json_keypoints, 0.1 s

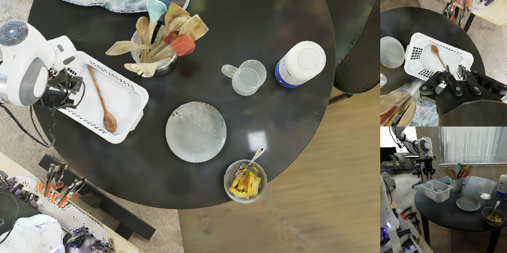R 451 150 188, -14 -17 -98, -43 90 -9, 34. Camera 506 -248 1385, 5 4 -100, 57 -82 0
{"arm": {"points": [467.9, 169.9, 304.6, 462.3, 125.4, 190.0, 439.1, 173.9, 185.0]}}

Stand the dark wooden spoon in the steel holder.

{"arm": {"points": [480.8, 148.3, 284.6, 490.8, 109.3, 168.4, 453.2, 147.7, 164.7]}}
